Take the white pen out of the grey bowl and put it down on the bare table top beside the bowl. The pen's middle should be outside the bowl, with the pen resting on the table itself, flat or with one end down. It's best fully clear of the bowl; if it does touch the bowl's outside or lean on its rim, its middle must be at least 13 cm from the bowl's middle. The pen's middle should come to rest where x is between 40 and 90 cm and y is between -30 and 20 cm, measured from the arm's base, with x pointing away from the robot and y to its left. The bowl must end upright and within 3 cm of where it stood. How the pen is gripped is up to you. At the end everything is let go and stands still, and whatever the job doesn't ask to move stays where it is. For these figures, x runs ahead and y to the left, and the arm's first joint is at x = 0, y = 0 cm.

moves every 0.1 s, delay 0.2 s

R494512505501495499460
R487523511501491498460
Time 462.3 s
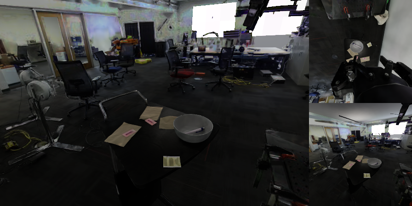C526 R563509374474596501446486417087e681460308

R481534516502486497460
R477541520502484496465
R476544522502482496475
R481534518502486496484
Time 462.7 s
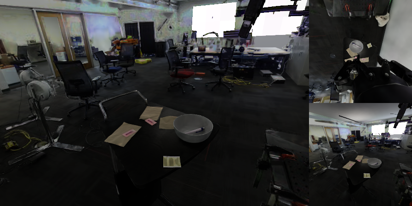C526 R560515376475597500453488413062e678458311

R482533518503486497493
R482534518503485497500
R481537519503483497500
R485531516503486497500
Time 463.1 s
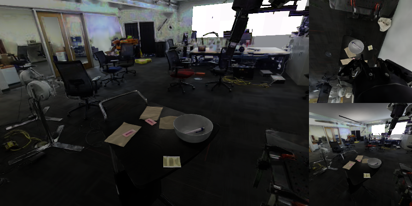C526 R554526380479598498465490407041e670453318

R484533516503486497500
R483535517503485497500
R481539519503483497500
R484531517503487497500
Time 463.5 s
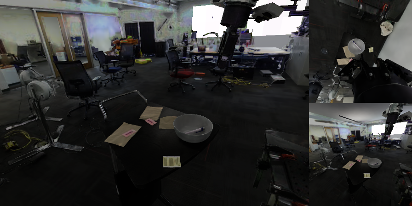C526 R550536384482598496478493403041e662449323

R484533517503486497500
R482534518503485497500
R481538520504483496500
R483530517503487497500
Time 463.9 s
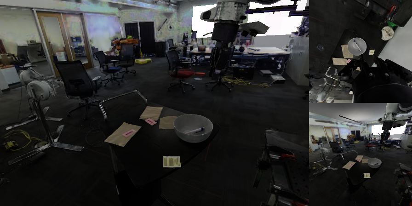C526 R547547387486599496491494401041e653447329

R483533517503486497500
R482535518503485497500
R482540518503483497500
R484532515502487497500
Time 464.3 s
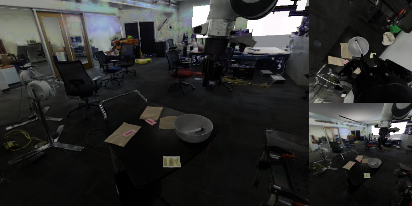C526 R543558390490599496505497400041e643446333

R484535514502487497500
R483537514502485498500
R482541514502484498500
R485534512501487498500
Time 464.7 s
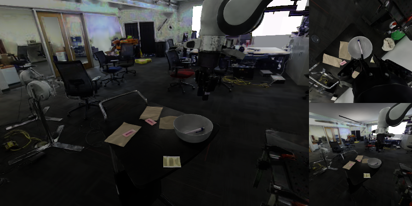C526 R541569393494600498519499402041e632447337

R486532511501488498500
R487528510501489499500
R488525509501490500500
R489523508501491500500
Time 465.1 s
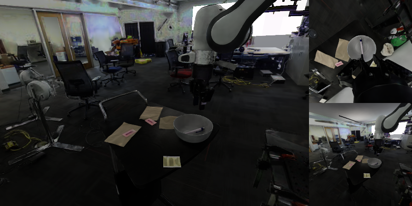C526 R538581396498600498533499406041e621449341

R490518507501493500500
R491514505501494500500
R491511504501495500500
R491510503501495501500
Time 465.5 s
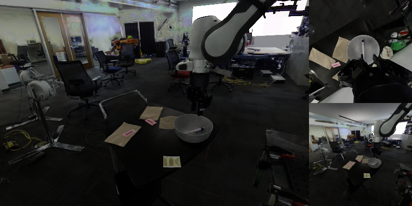C526 R537587397500600499539499408041e615451342

R492509503501495501500
R492509503500495501500
R493510503500496501500
R492507503500497501500
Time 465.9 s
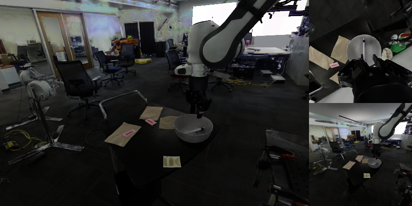C526 R537590397501600500543499410041e612452343

R493504503
R493501503
R493500503
R493499503
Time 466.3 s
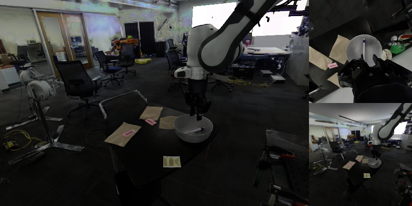C526 R537592397502600500545499411041e610453343

R493499503
R495500502
R497500501
hold
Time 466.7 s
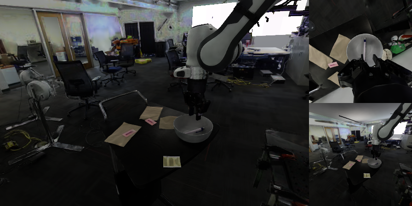C526 R536592398501600500546499411041e610453343

hold
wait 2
R499511501
R498522502
R499533502
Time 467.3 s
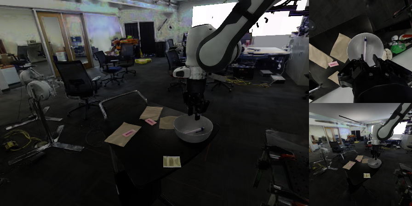C526 R535592398500600500546500411041e609454344

R499538503
R500536503
R499527503
R498521503
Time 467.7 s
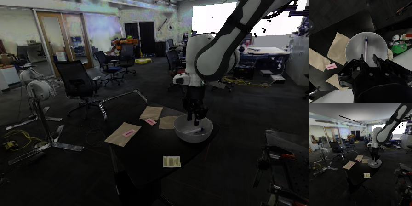C526 R535600398500600500546500411041e604456345

R498515502
R498512502
R499511501
R499510501
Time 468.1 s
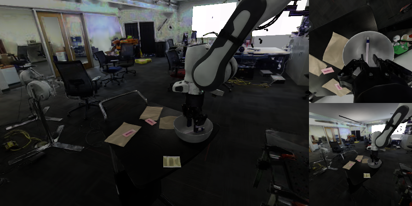C526 R535607398501600500546499411041e599459347

R499507501
R500507501
R500508501
R500507501
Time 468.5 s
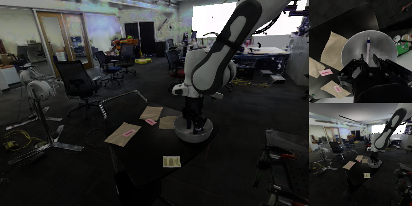C526 R534610398501600500546499411041e597461348

R500505501
R499502501
hold
hold
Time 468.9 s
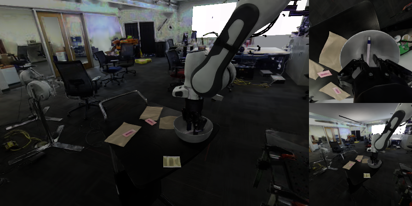C526 R535612398501600500546499411041e595462349

hold
hold
hold
R501500499500500500460
R501500499500500500460
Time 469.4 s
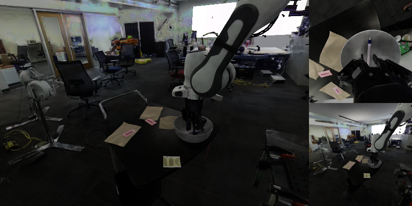C526 R534612399500600500546500411041e595462349

R501500499500500500460
R501500500500500500470
R501500500500500500479
R501500500500500500488
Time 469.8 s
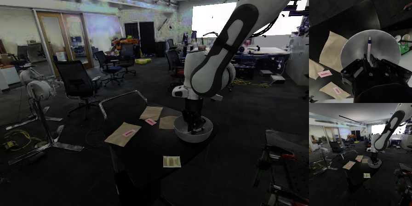C526 R534612398500600500546500411011e595462349

R501500500500500500490
R501500500500500500490
R501490500500500500490
R502481500
R503459501
R505440501
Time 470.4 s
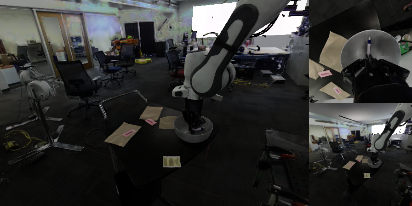C526 R534612399500600500546500411009e596462349

R500428499
R493423495
R479439492
R469458492
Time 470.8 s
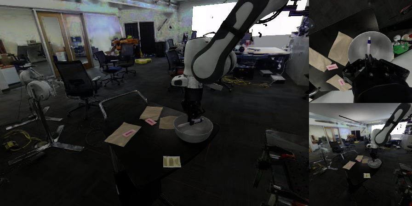C526 R532599401499600500547500412009e603457347

R464475493501501497490
R460490496501501496490
R456499498501501496490
R454505500501502495490
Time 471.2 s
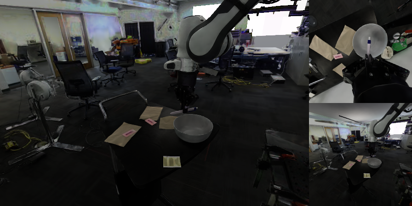C526 R523584398496600499547501412009e607454344

R453511500501502495490
R451516500500502496490
R452518499500502496490
R455524499500502497490
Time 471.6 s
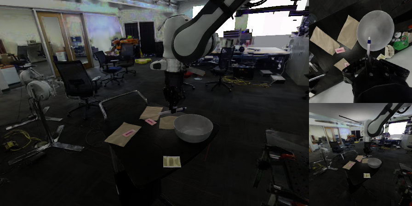C526 R510585398497600500548501412009e600458345

R457529499500502497490
R460532499500502497490
R467538499500502497490
R473541500500502497490
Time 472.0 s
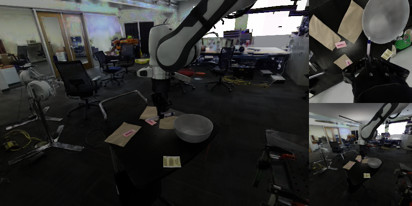C526 R497593397498600500548501412009e589467347

R478540500500503497490
R482532501501503498490
R485526502
R489521502
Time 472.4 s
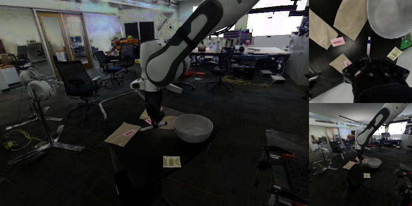C526 R492603397500600499548499412009e581474349

R491518501
R493515501
R494513500
R494509500
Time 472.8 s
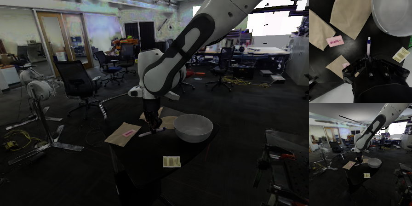C526 R490610397500600499548499412009e578479350

R495508500
R495508500
R495509500
R495509500
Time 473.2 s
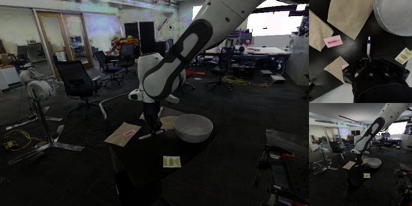C526 R490613397501600499548499412009e576481351

R495507500
R495504500
R495502500
R495501500
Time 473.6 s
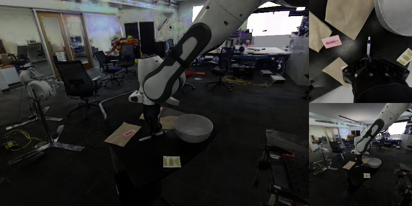C526 R490615397501600499548499412009e575482351

R496501500
R498501500
hold
hold
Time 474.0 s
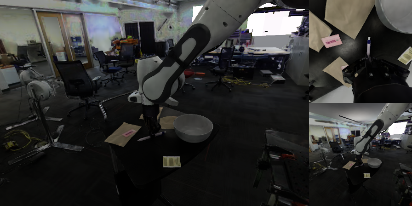C526 R489615397500600500546500411009e575483351

hold
hold
R501500500500499500540
R501500500500499500540
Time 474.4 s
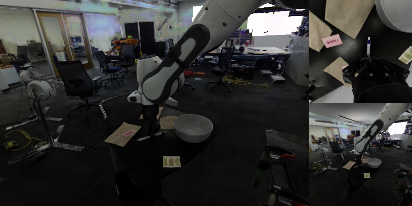C526 R489615397500600500545500411009e575483351

R501497500500499500540
R501494500500499500540
R501479501500499500540
R501464501500499500540
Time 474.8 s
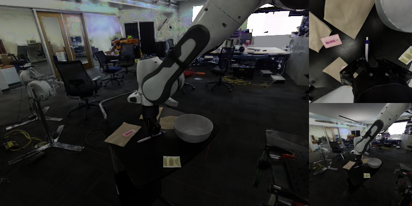C526 R489616397500600500546500411031e575483351

R502443500500499499540
R505426499500500499535
R508423499500500499526
R510428499500500499518
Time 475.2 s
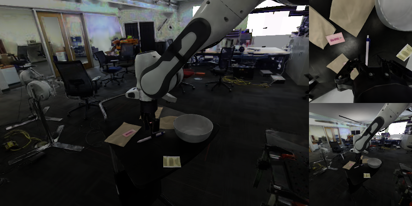C526 R487609397499600500546500411065e577480351

R512451498500500498509
R512472498
R512489498
R511496498
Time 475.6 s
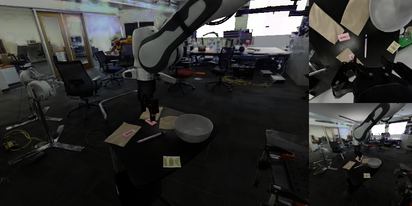C526 R486590398499600499546500411087e583473349

R510497498
R510496498
R508496498
R507495498
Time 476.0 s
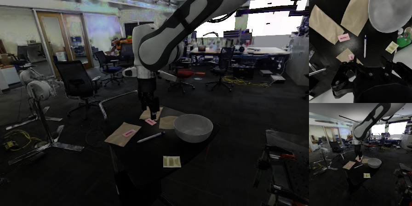C526 R487589398500600499546499411087e583472349

R505495498
R503496499
R502498499
hold
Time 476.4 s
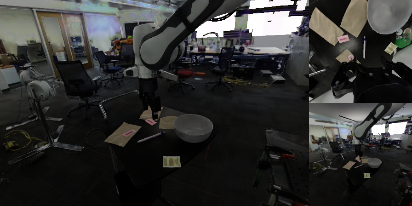C526 R489588397501600500546499411087e584471348

hold
hold
R498501501
R498500501
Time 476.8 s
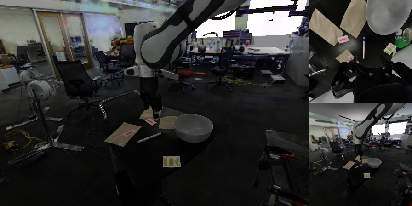C526 R489588397501600500546499411087e585470348

R498500501
R498500501
R498500501
R498500501
R498500501
R498500501
R498500501
R498500501
R498500501
R498501501
R498501501
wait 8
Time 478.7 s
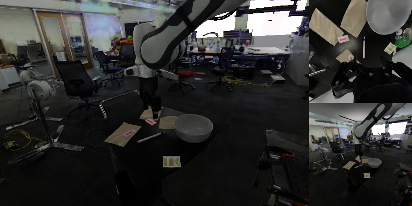C526 R489588397501600500546499411087e585470348

done
